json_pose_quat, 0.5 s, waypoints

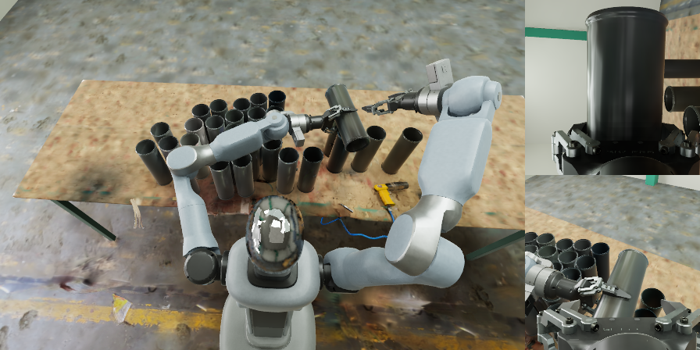R 467 -306 604, 64 38 -67, 50 -86 0, 103. L 544 -287 452, 20 -98 -3, 0 3 -100, 88. Camera -198 14 1224, 53 3 -85, 4 -100 -1
{"right": {"position": [0.467, -0.306, 0.604], "rotation": [0.107, -0.882, -0.237, -0.393], "gripper": 0.103}, "left": {"position": [0.544, -0.287, 0.452], "rotation": [0.071, -0.072, 0.713, -0.694], "gripper": 0.088}}

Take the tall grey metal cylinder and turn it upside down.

{"right": {"position": [0.466, -0.306, 0.604]}, "left": {"position": [0.541, -0.287, 0.453], "rotation": [-0.294, -0.421, 0.579, -0.634], "gripper": 0.047}}
